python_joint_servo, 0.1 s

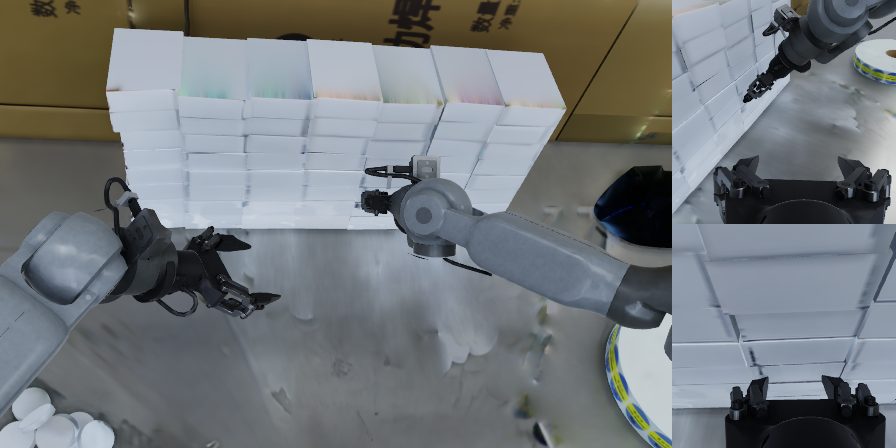R joints -1 64 -53 70 102 -18 49, 715 -103 102, 67 0 -74, 0 -100 0, 63. L joints 28 -26 16 -103 -42 24 39, 479 134 236, 34 -74 -58, -91 -42 0, 89. Camera -4 202 1010, 58 -19 -79, -11 -98 15
right.servo_j([-0.012, 1.111, -0.932, 1.227, 1.779, -0.314, 0.848])
right.gripper.move(0.063)
left.servo_j([0.487, -0.448, 0.283, -1.793, -0.731, 0.414, 0.674])
left.gripper.move(0.089)

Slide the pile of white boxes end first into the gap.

right.servo_j([-0.020, 1.090, -0.933, 1.274, 1.776, -0.295, 0.875])
right.gripper.move(0.062)
